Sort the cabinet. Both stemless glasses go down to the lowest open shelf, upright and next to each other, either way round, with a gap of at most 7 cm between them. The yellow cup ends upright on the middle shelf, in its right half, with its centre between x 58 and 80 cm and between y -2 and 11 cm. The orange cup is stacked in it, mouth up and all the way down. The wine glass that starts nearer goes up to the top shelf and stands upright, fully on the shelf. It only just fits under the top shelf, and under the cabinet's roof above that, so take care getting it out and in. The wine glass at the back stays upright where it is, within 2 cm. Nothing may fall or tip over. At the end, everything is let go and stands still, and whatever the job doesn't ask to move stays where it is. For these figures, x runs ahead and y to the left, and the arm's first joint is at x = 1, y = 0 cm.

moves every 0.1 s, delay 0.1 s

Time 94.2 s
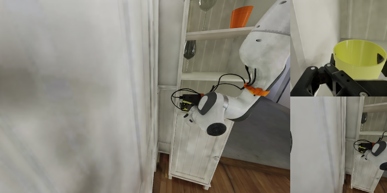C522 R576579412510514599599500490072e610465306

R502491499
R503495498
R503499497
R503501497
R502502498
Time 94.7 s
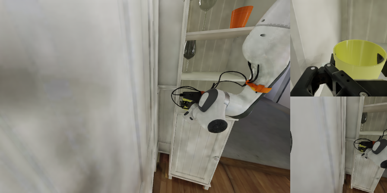C522 R576576412509514599600501490072e611463304

R502502500
R501501500
R500500501
hold
hold
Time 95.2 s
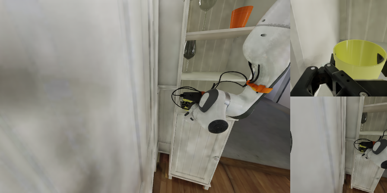C522 R577577411510515598599500490072e610463304

hold
R500496491502501500490
R502493481502503500490
R500491463502503500490
R497490448502503500490
R496488437502502500490
R497486431502502500490
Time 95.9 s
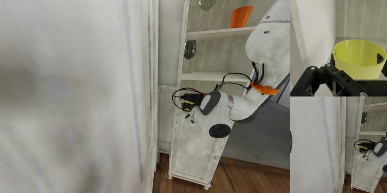C522 R577577402514515598599499486072e609460301

R507476439501503500490
R517466448499503501490
R528448464500504501490
R537433474501505501490
R544421479501505501490
